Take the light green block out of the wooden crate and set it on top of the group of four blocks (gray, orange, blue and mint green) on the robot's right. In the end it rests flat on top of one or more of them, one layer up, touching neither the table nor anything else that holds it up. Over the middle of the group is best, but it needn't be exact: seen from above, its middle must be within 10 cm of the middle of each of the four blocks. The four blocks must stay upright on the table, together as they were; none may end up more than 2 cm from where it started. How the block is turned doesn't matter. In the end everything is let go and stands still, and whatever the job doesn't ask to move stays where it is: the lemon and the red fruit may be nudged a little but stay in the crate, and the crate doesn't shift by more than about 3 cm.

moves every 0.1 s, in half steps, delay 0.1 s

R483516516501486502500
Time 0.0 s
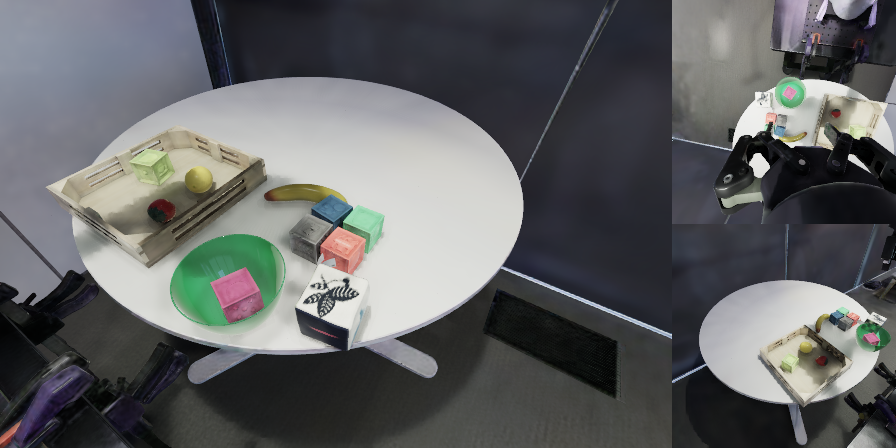C545 R458515331505599484409511540088e373427256

R469530534501474502500
R442558561502452505500
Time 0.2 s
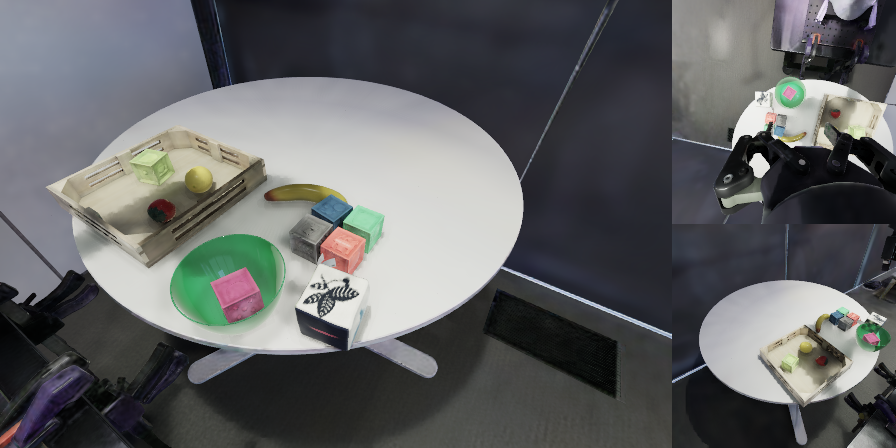C545 R458516331504599484408510538088e373427256

R423580583505434506500
R408596598506422508500
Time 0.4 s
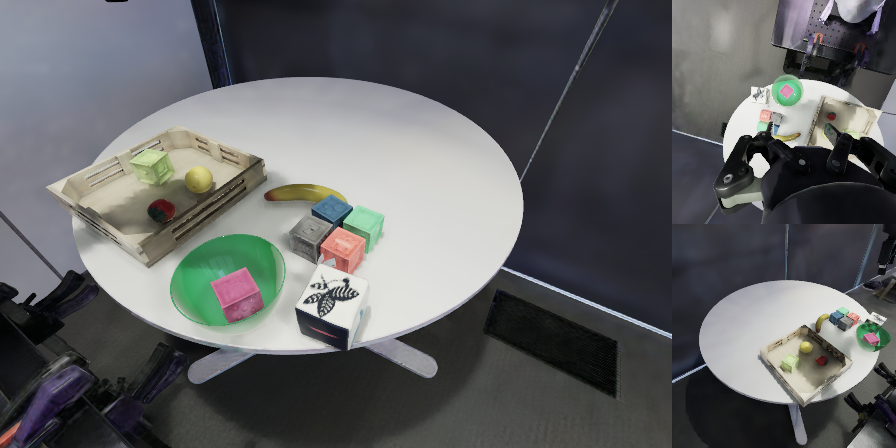C545 R454519336505599484404509527088e373427257

R402602603506418508500
R402604603506416508500
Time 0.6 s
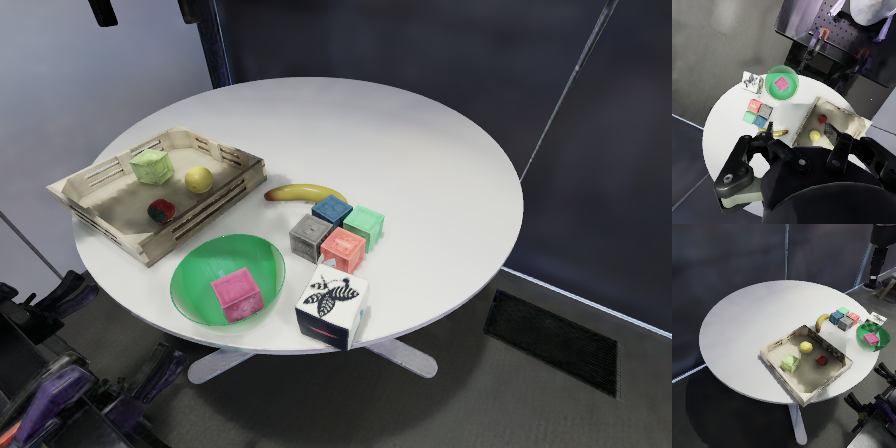C545 R446526343506599486401507508088e374427259

R404604603507414510500
R405604602507414510500
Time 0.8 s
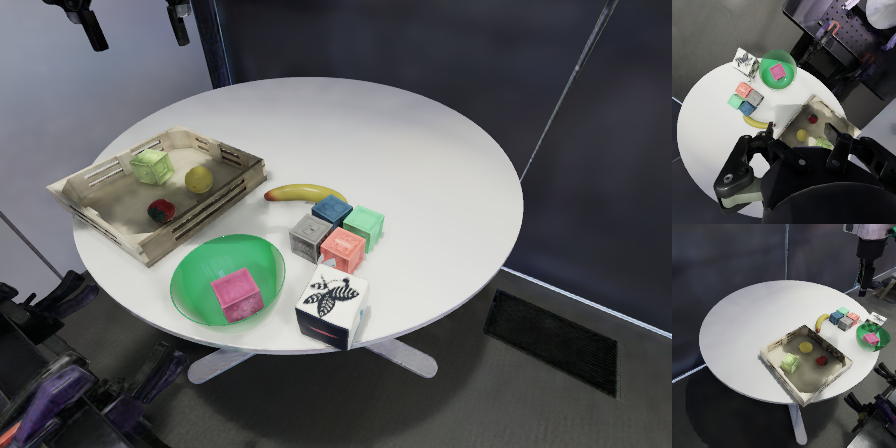C545 R439534351507599488401505486088e375427262

R407604601507414510500
R408604603507414510500
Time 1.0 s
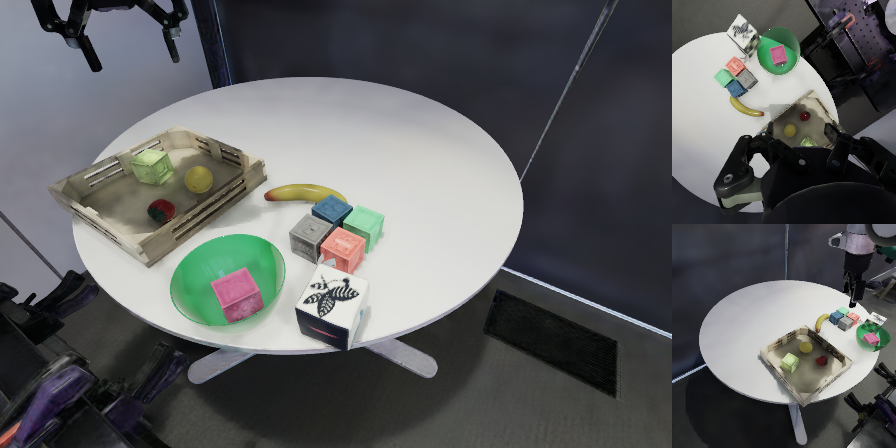C545 R431541359507599491406503465088e376428267

R408606603507414510500
R409608605507414510500
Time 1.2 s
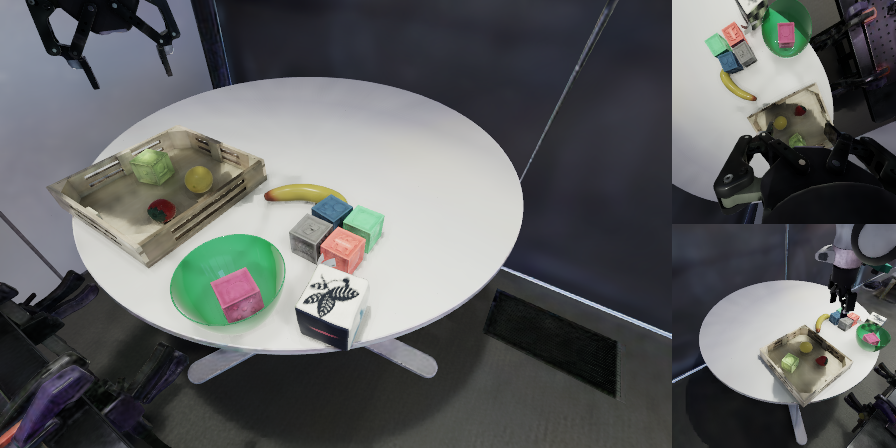C545 R424549366506600493416501446088e377429273

R410608606507414510500
R412610607508414512500
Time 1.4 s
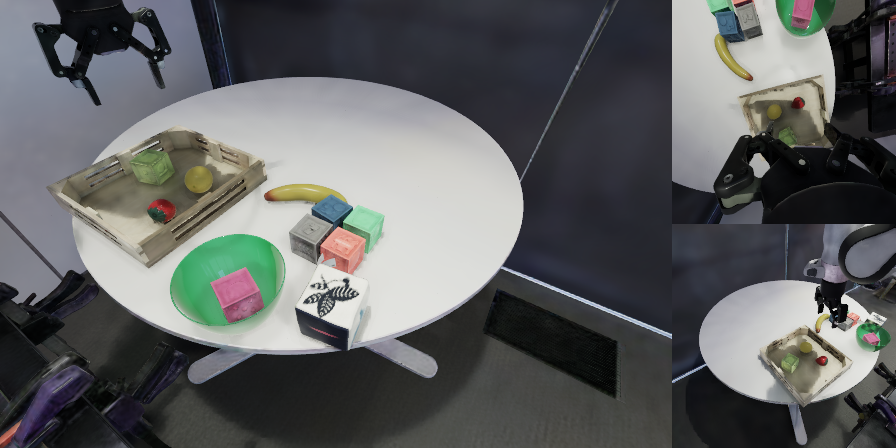C545 R416557372505600495430500429088e378431279

R414610611508414512500
R418616611506434508500
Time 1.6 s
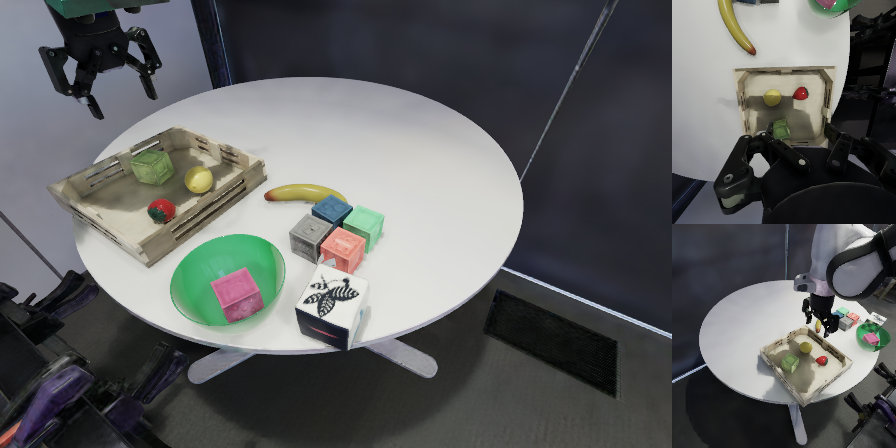C545 R409565379503600497447499415088e379433286

R421622612505452506500
R438618596504472505500
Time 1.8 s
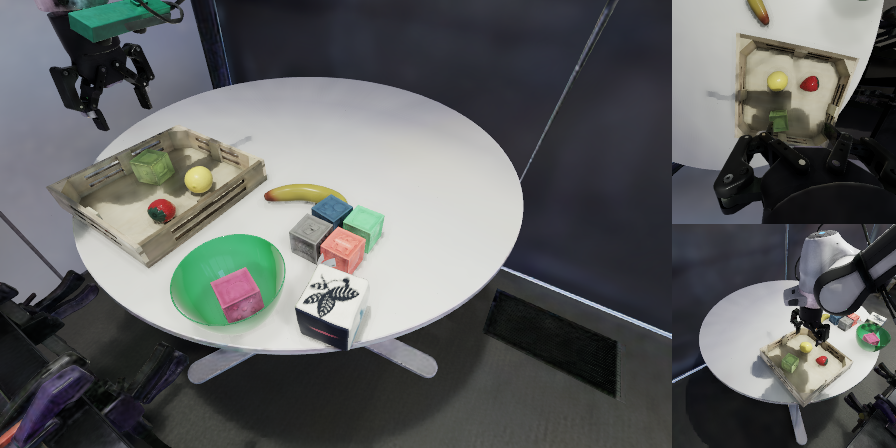C545 R402573386501600498462499407088e380437294

R455612580503484503500
R481576555503492501500
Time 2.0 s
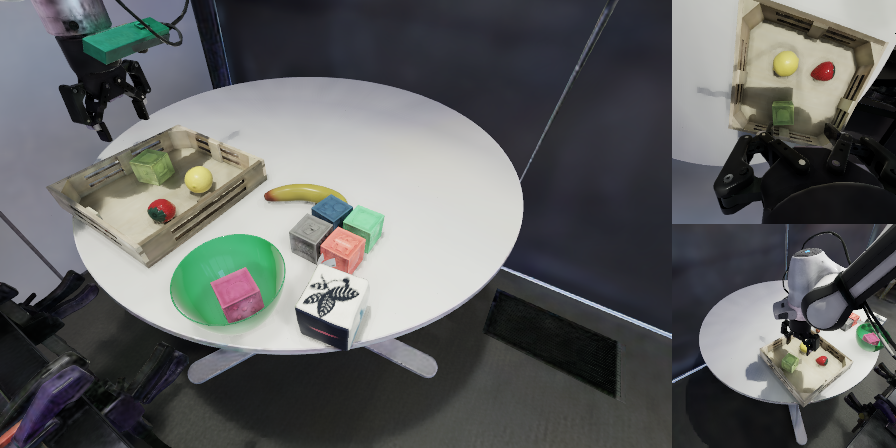C545 R396582391500600499469499405088e381442302

R497542537
R507512525
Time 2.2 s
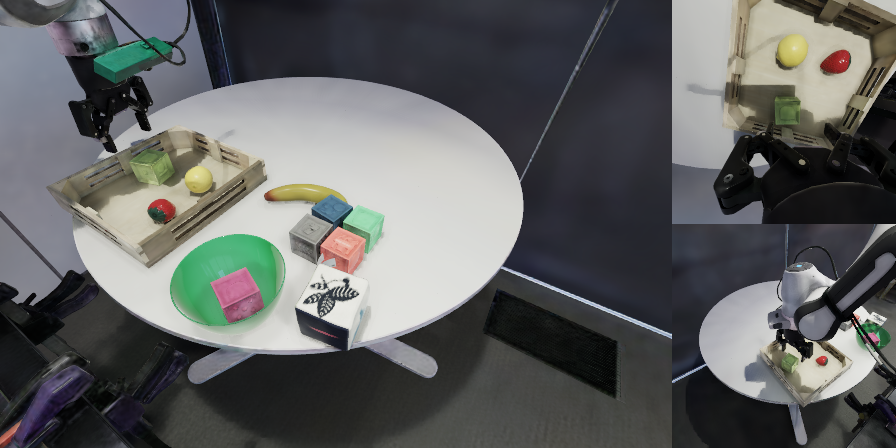C545 R394589394499600498470498405088e382446307

R509496520
R507492516
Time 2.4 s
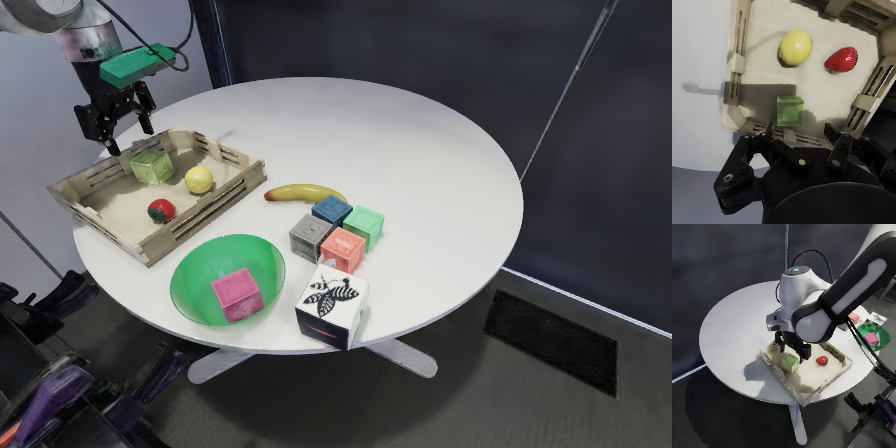C545 R394590395499600498470498405088e382448309

R507494510
R505496506
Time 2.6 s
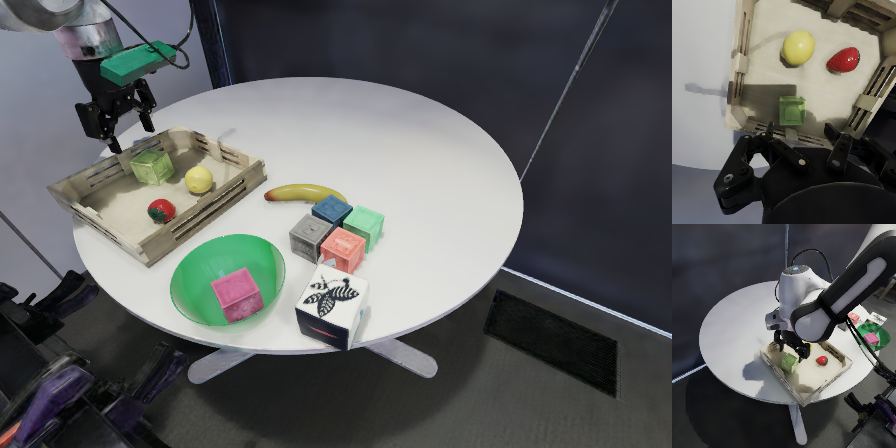C545 R394589397499600499471499404088e382448309

R503498503
hold
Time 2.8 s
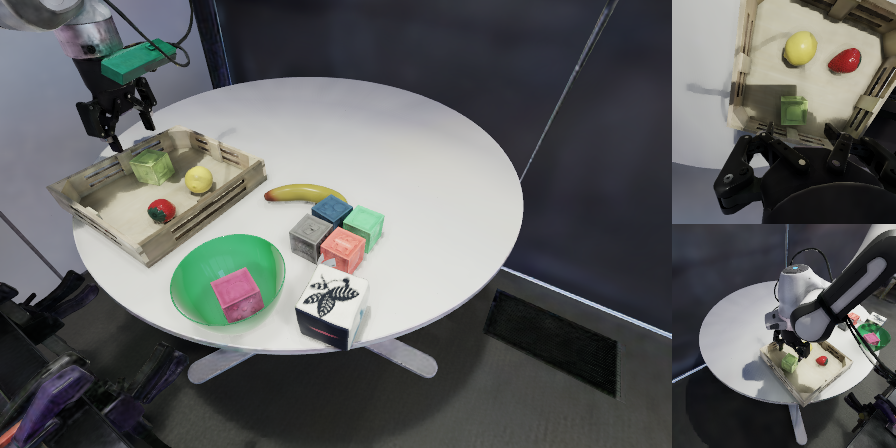C545 R394589397500600500471499404088e382448309

hold
hold
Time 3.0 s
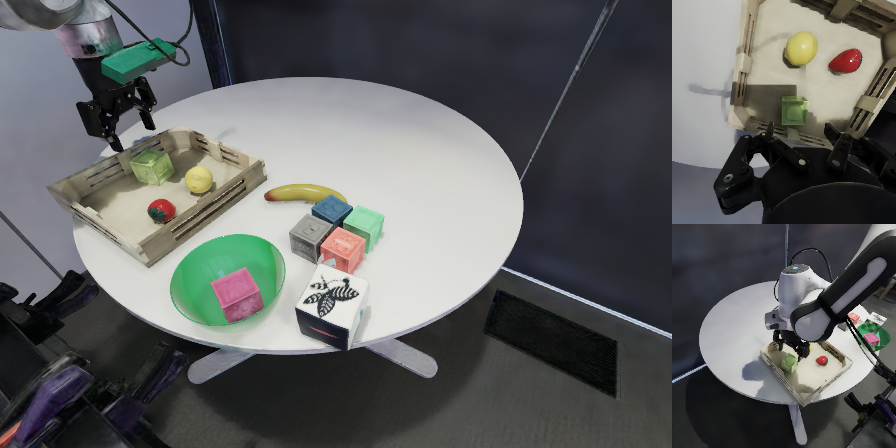C545 R394589397500600500471500404088e383448309

hold
R508514503
R515526509500498500500
R516548512
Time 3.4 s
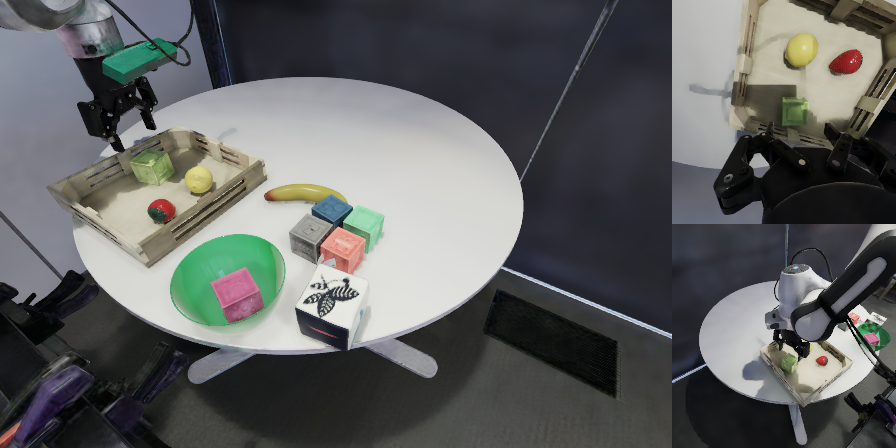C545 R395589397500600500471500404088e383448309

R516566517
R511574515
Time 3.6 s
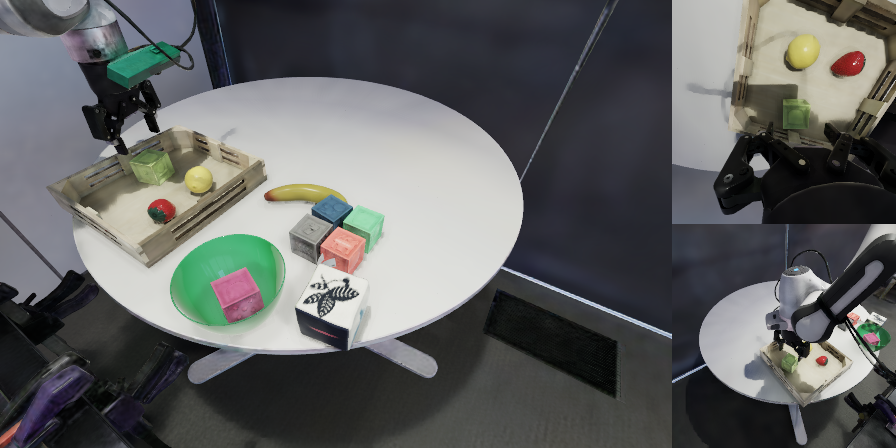C545 R396592398500600500471500404088e384449310

R505574511
R502560505
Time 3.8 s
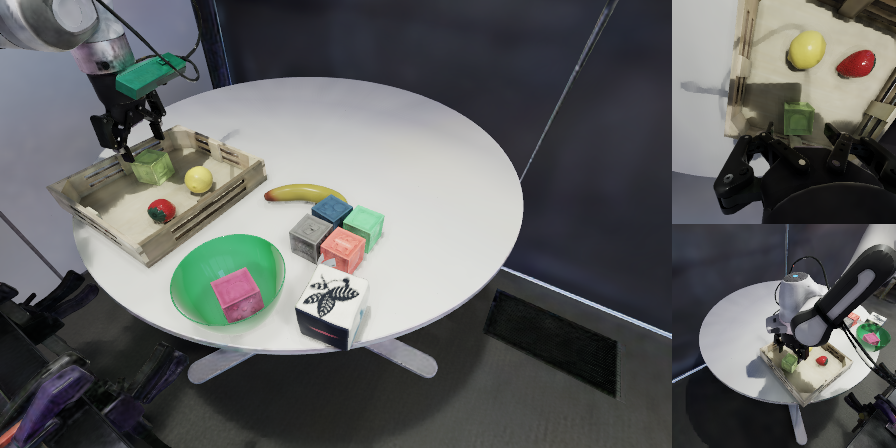C545 R397597398500600500471500404088e385452313

R500544500
R503526501
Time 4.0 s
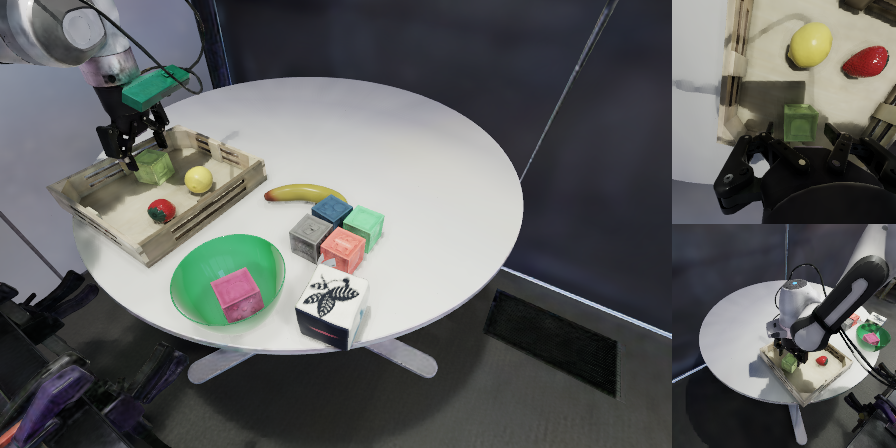C545 R397601398500600500472500404088e385455315

R503512503
R504504505
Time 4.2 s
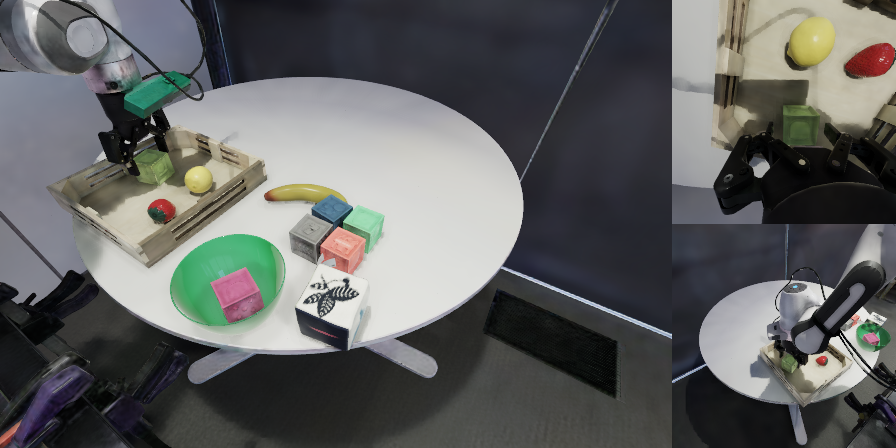C545 R396603397499600500472500404088e386456316

R504502505
R503502503
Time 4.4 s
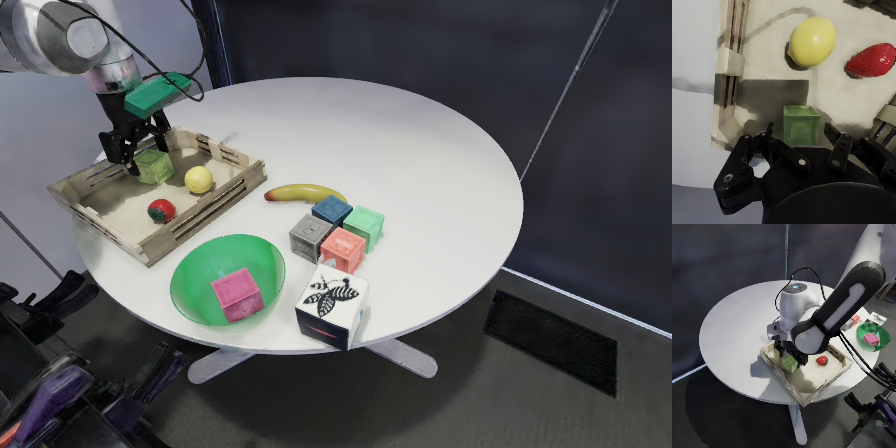C545 R397603398499600500472500404088e386456316

R503504501
R501504502
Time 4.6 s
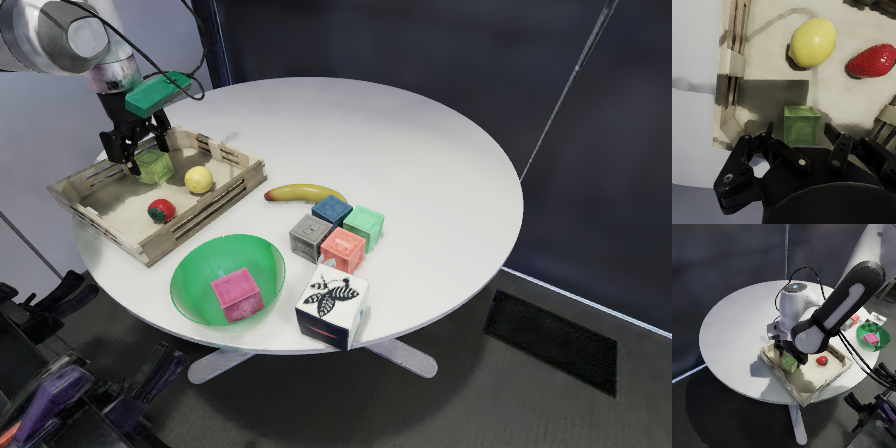C545 R397603398500600500472500404088e386456316

R500504500
hold
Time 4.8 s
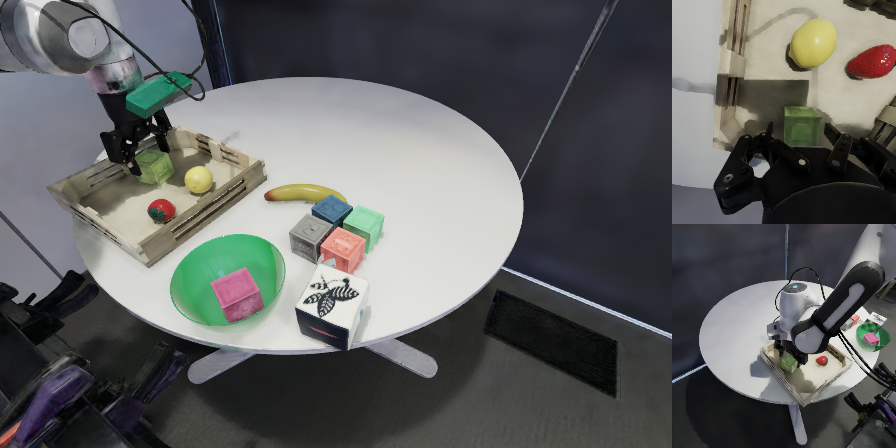C545 R397603398500600500472500404088e386456316

hold
hold
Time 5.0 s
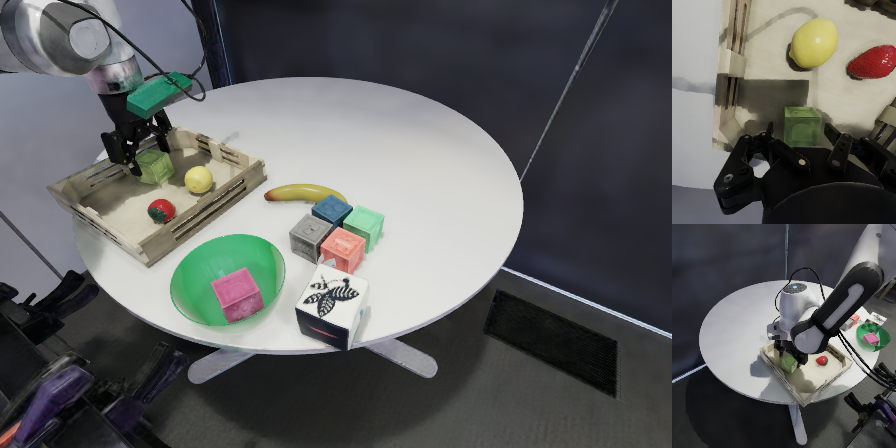C545 R397604398500600500472500404088e386456317

hold
R498498501500500500460
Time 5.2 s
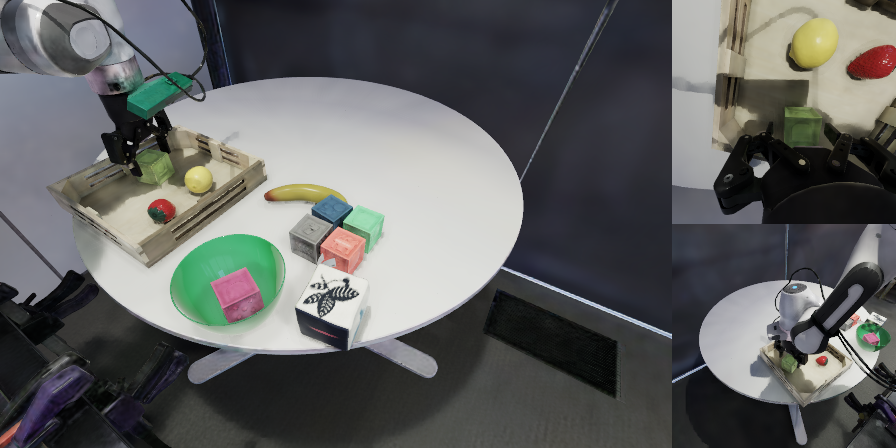C545 R397604398500600500472500404088e386456317

R498500501500500500460
R498500501500500500460
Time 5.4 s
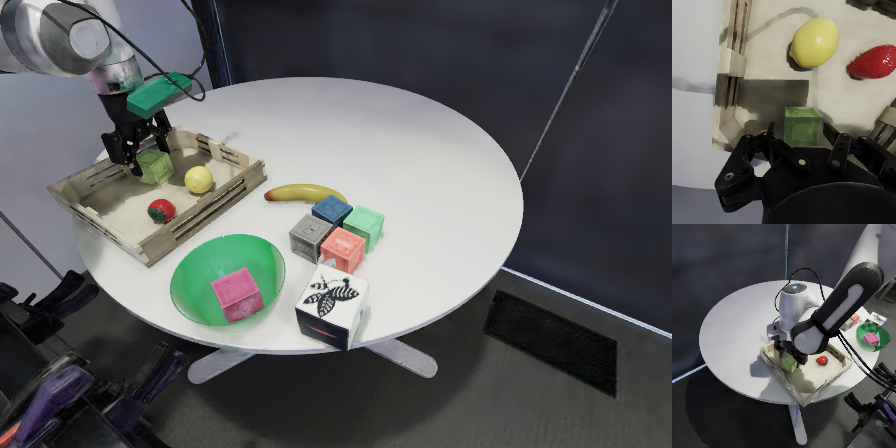C545 R397604398500600500472500404080e386456317

R499500498500500500460
R500500500500500500460
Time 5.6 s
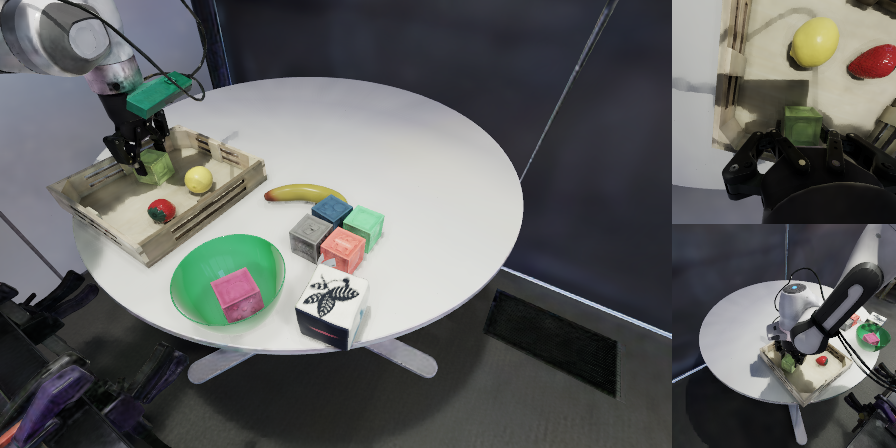C545 R397604398500600500472500404060e386456317

R500500500500500500460
R499500498500500500460
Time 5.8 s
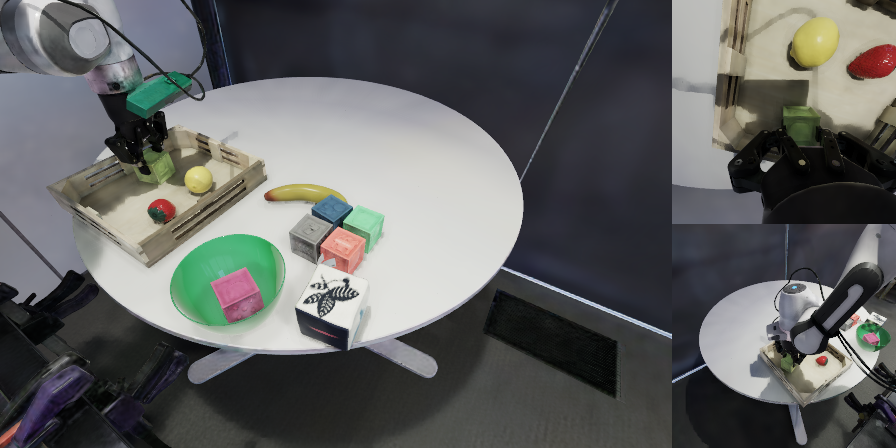C545 R397604398500600500472500404049e386456317

R499500498500500500460
R499500498500500500460
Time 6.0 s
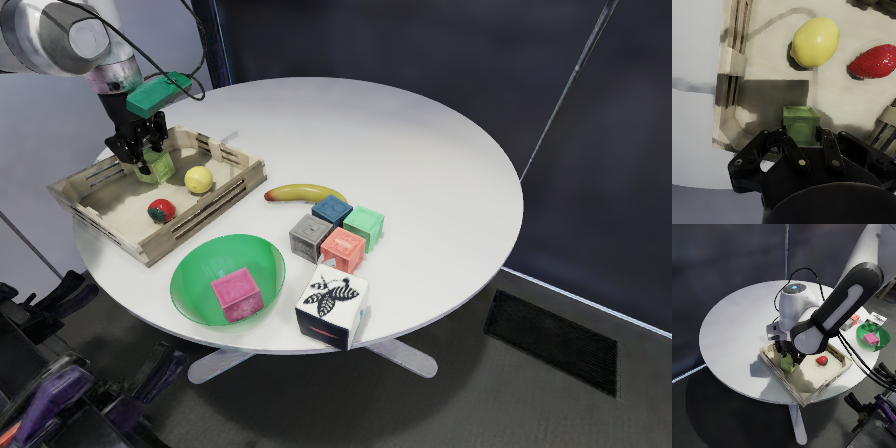C545 R397604398500600500472500404049e386456317

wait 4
R505482496
R510462493
R517430488
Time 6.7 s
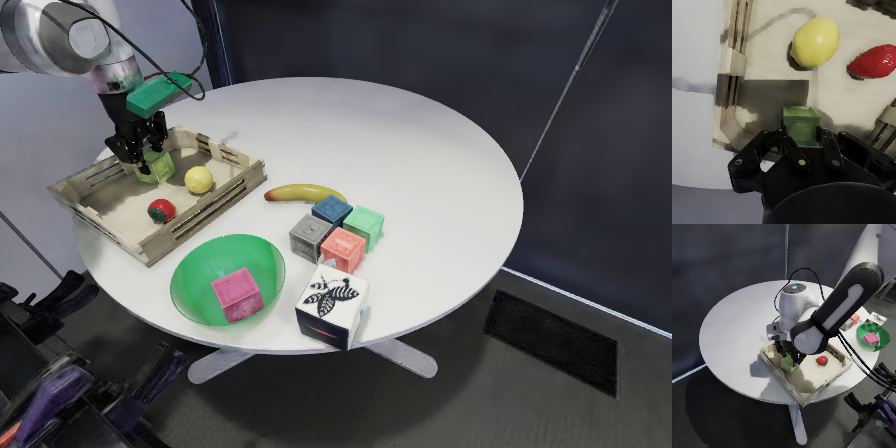C545 R397603398500600500473500404049e386456317

R522398481
R537364466
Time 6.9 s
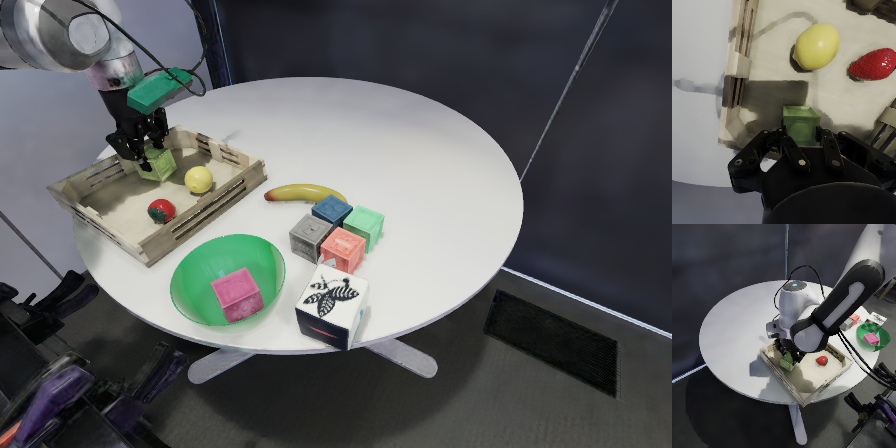C545 R398601399501600501473501404049e385455315

R548342450
R576348426497508503490
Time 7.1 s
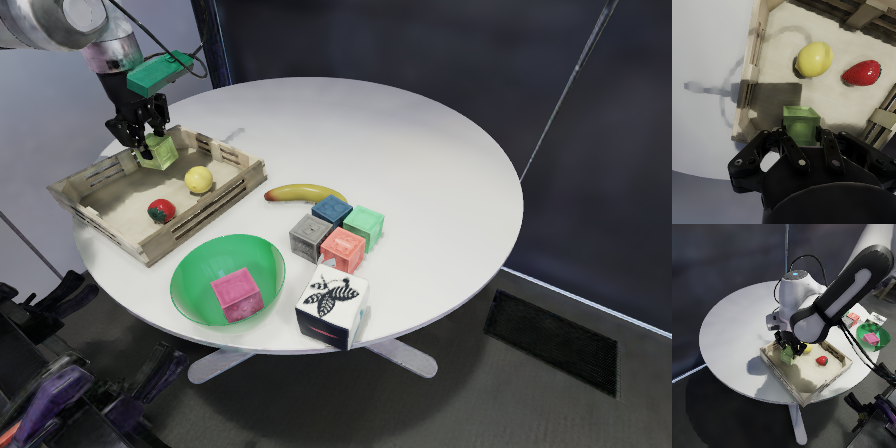C545 R402593400502600501473502404049e385451312

R599364407497514503490
R622404395498518505490
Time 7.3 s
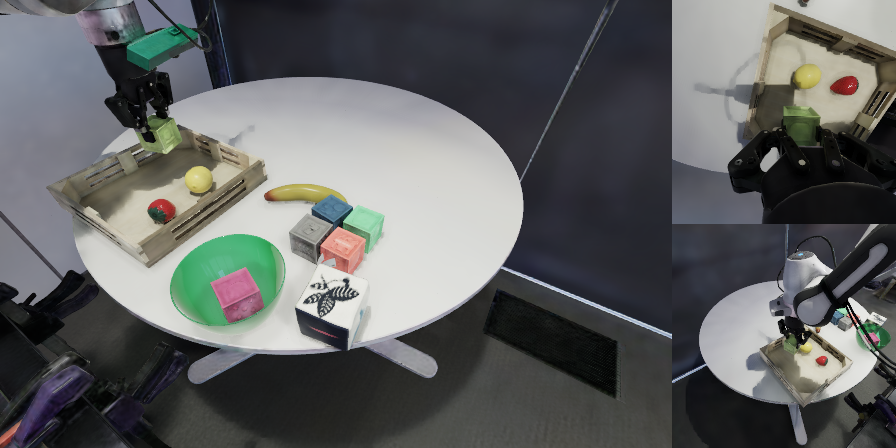C545 R409582397502600501471502404049e386445305

R636440388496520506490
R643472388496522506490
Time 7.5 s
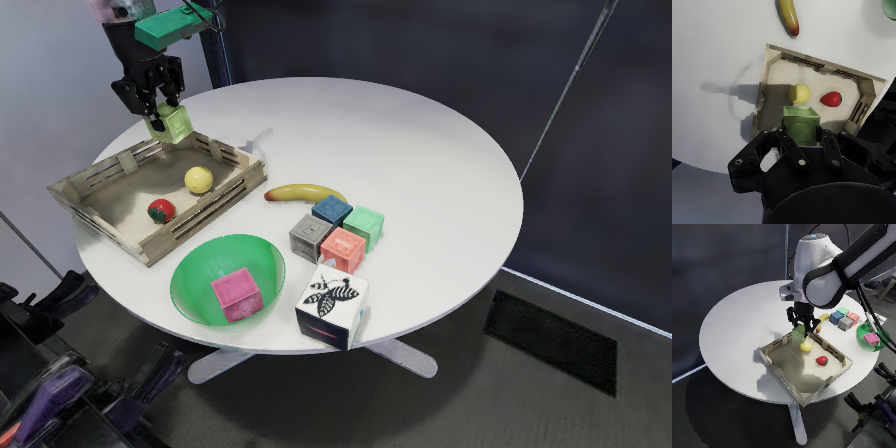C545 R419574392502600501467502406049e387441299

R642490392498522505490
R639496398498522505490
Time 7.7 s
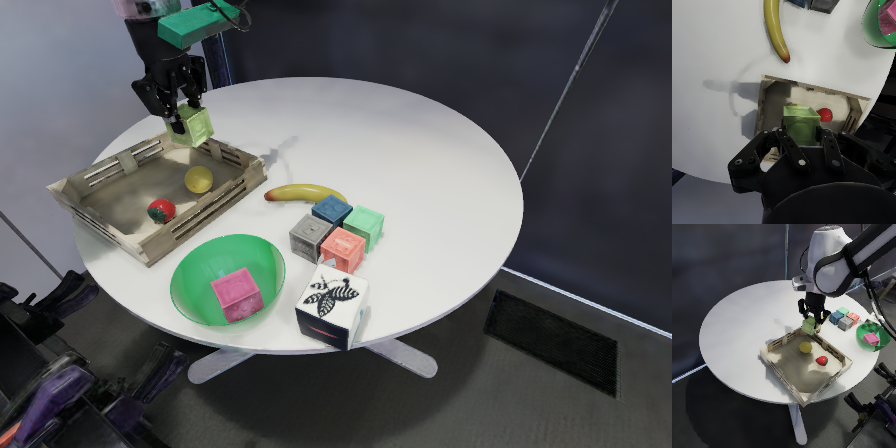C545 R432573384502600500462501407049e390440296

R637496405500522504490
R638496412501522506490
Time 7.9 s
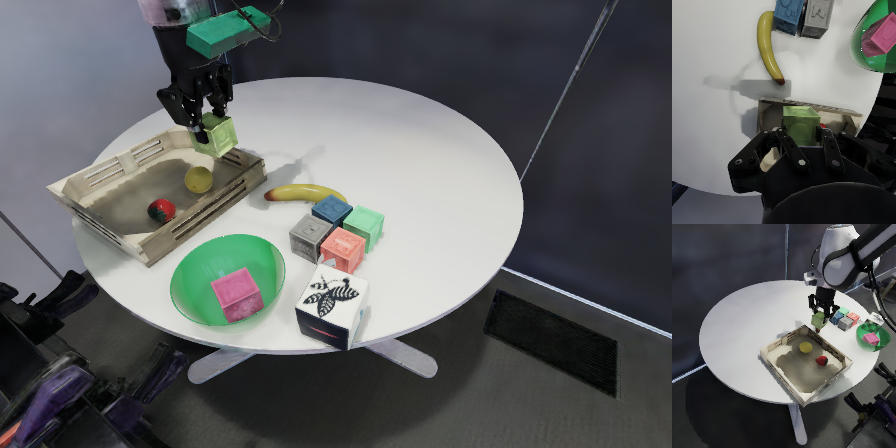C545 R445573377503600500457501410049e393440294

R640498417501522506490
R645502422501522506490
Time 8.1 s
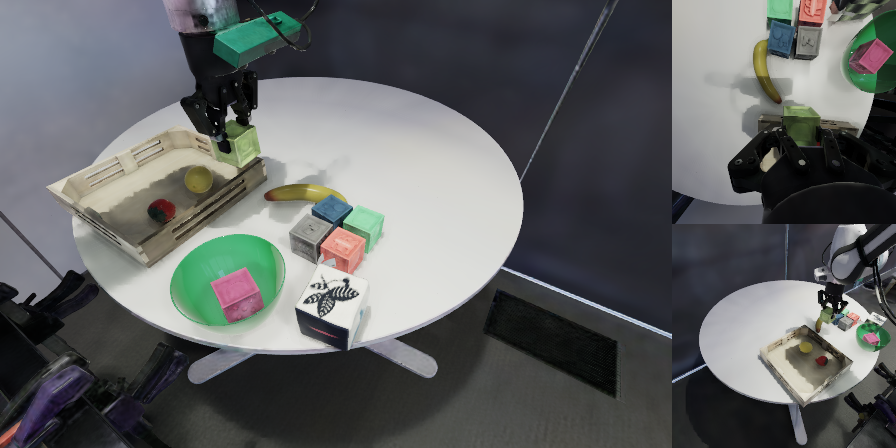C545 R456573370503600500452501412049e396440292

R649506427501522506490
R641520434501516506490
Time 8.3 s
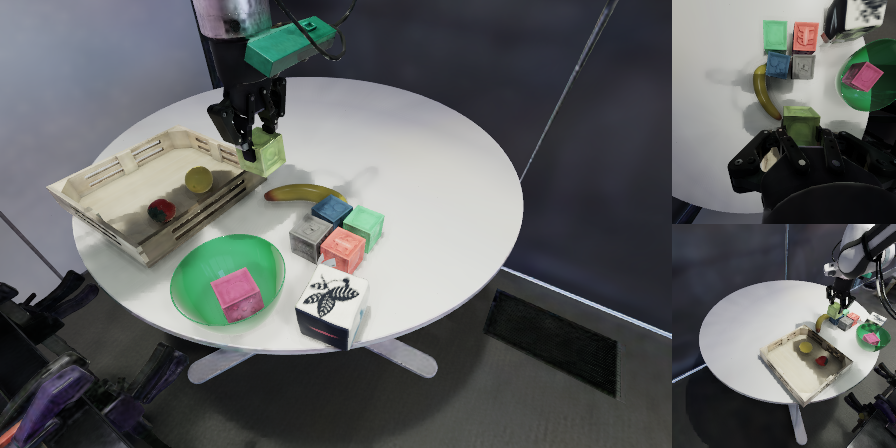C545 R468572363503600500447501415049e399441291

R634532442501512506490
R611550454501506508490
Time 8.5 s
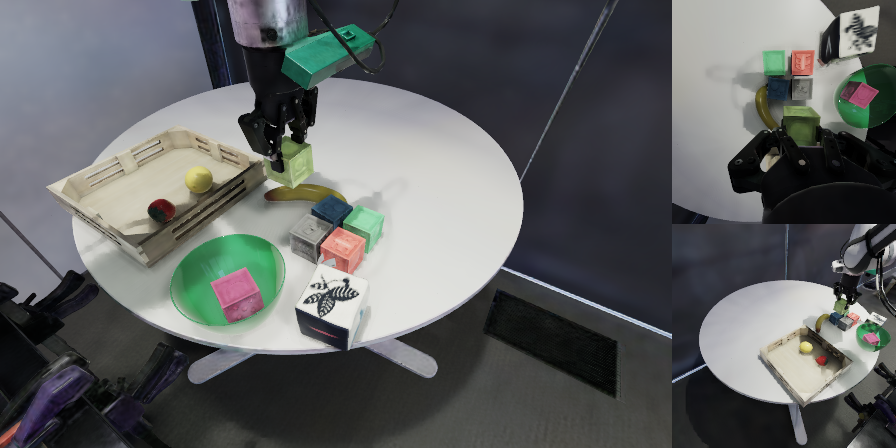C545 R480573357503600499444501417049e404443291

R592566465501504508490
R560576482501502508490
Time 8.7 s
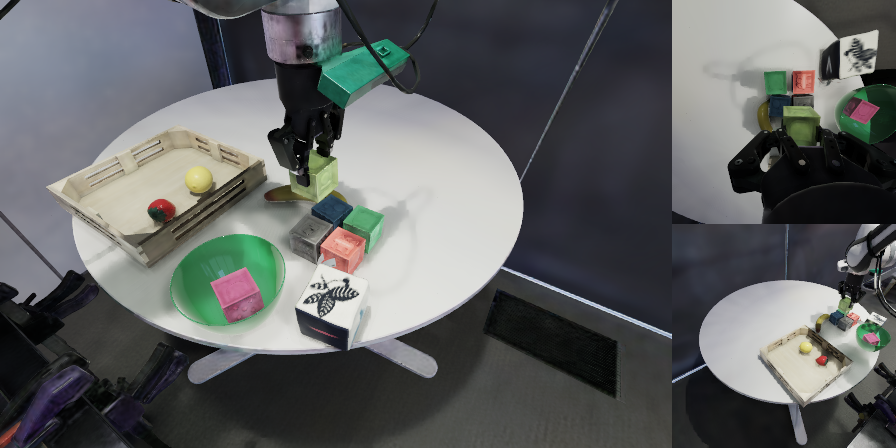C545 R489576352503600499442501418049e409446292

R535580495501502506490
R517570508
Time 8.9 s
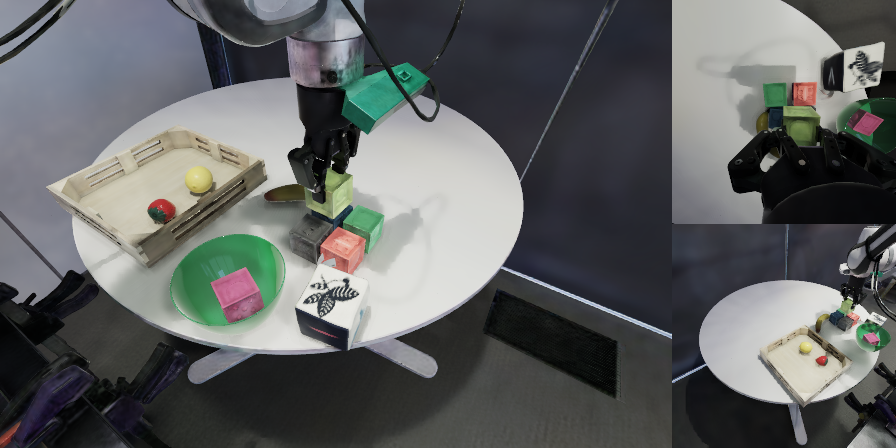C545 R493582349502600498442499419049e413450293

R507558515
R505534515505500502490
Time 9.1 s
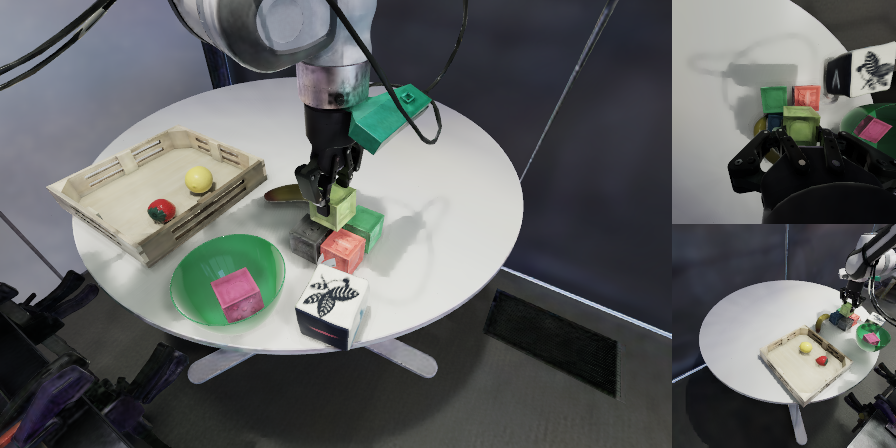C545 R495588349501600497442498419049e415453295

R502516514506500504490
R499502513506502504490
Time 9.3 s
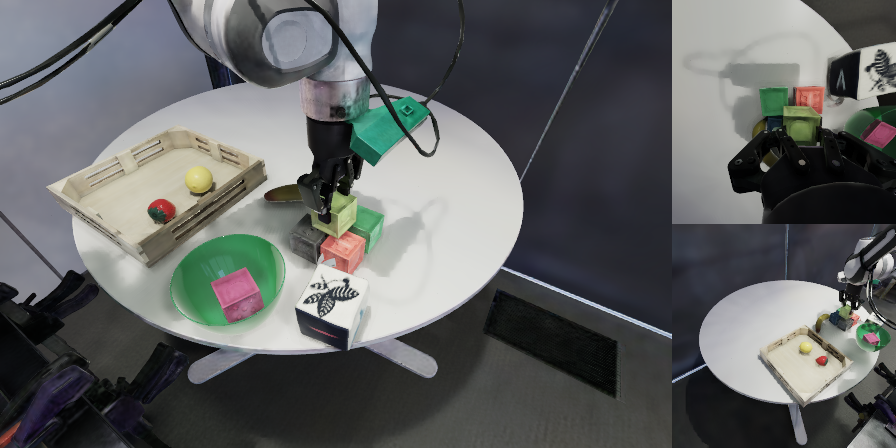C545 R495591349501600497442498418049e417455296

R499498513508502503490
R497498512506502504490
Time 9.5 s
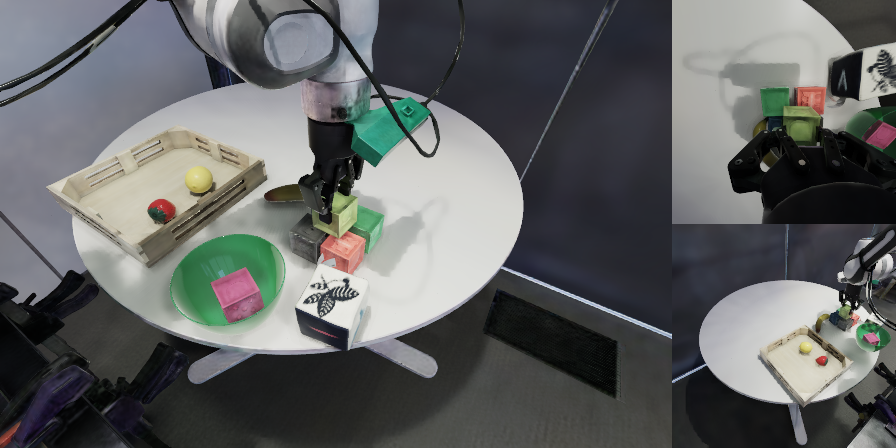C545 R495591349501600497442498418049e417455296

R496500511506502504490
R497500508
